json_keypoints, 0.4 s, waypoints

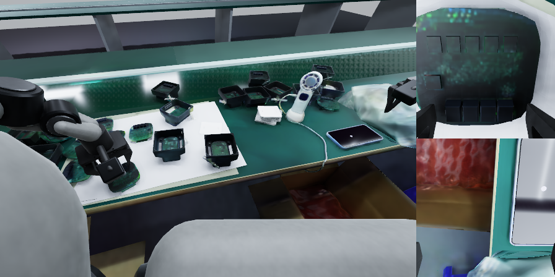R 394 -438 143, 0 0 -100, 97 26 0, 89. L 329 319 32, 0 0 -100, -61 79 0, 62. Base. Camera 63 62 418, 70 1 -72, 0 -100 -1
{"right": {"points": [393.8, -438.3, 263.3, 340.9, -452.5, 143.4, 446.6, -424.5, 143.3]}, "left": {"points": [329.2, 319.0, 152.3, 304.6, 351.6, 32.3, 354.1, 286.9, 32.3]}, "base": [0.0, 0.0, 0.000]}

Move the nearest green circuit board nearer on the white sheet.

{"right": {"points": [393.9, -438.3, 263.3, 340.6, -452.6, 143.4, 446.9, -424.5, 143.3]}, "left": {"points": [329.8, 318.2, 149.6, 307.5, 348.1, 29.6, 352.6, 288.9, 29.6]}, "base": [-0.2, 0.2, 0.000]}
